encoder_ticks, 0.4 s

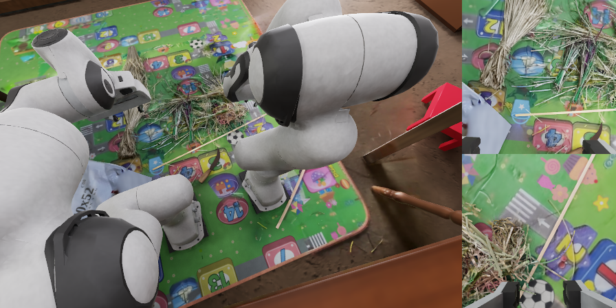R joints -17 -17 3 -169 1 152 84, 316 -285 173, -1 0 -100, -82 -58 0, 37. L joints 0 -39 1 -158 0 121 44, 334 199 334, 3 -2 -100, 2 -100 2, 78. Camera -139 6 860, 34 -14 -93, -39 -92 0
1853,1854,2081,127,2063,3774,3001,37,2042,1601,2060,250,2045,3420,2550,78

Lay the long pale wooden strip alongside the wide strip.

1784,2054,2093,145,2042,3951,3204,27,2042,1601,2060,250,2045,3420,2550,78
